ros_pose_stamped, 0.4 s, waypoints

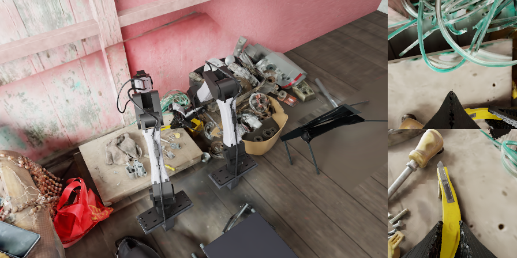R 373 -89 14, 30 75 -59, 90 -43 -9, 19. L 459 -26 59, 12 -18 -98, -24 -96 15, 0. Camera -499 377 1064, 56 -38 -74, -56 -83 0
right_pose: {position: {x: 0.3725, y: -0.0885, z: 0.0141}, orientation: {x: -0.766, y: -0.456, z: -0.361, w: 0.275}}
right_gripper: {position: 0.0195}
left_pose: {position: {x: 0.4587, y: -0.0256, z: 0.0590}, orientation: {x: 0.987, y: -0.115, z: 0.072, w: 0.083}}
left_gripper: {position: 0.0000}

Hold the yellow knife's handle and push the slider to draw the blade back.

right_pose: {position: {x: 0.3891, y: -0.1081, z: 0.0137}, orientation: {x: -0.788, y: -0.452, z: -0.357, w: 0.215}}
right_gripper: {position: 0.0000}
left_pose: {position: {x: 0.4327, y: -0.0095, z: 0.0415}, orientation: {x: 0.991, y: -0.113, z: 0.005, w: 0.066}}
